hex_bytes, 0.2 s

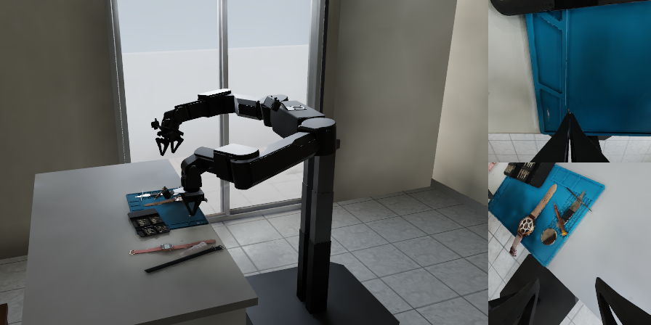R -323 671 1971, -8 75 -66, -80 35 49, 62. L -184 770 1588, 0 100 0, -35 0 94, 1. Base. Camera 805, 0 34 94, 100 0 0

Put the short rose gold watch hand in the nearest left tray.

8008008008008008006097CC7C481E7F780D816FFF800800800
